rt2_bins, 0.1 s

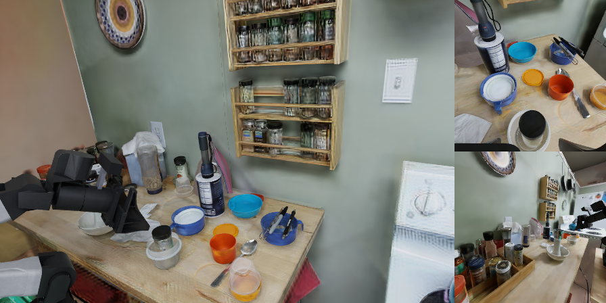R 199 -70 160, 81 -31 -49, -36 -93 0, 74. Camera -158 -602 548, 77 53 -36, 54 -84 -9

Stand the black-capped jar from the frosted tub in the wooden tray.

0 124 128 123 128 127 126 0
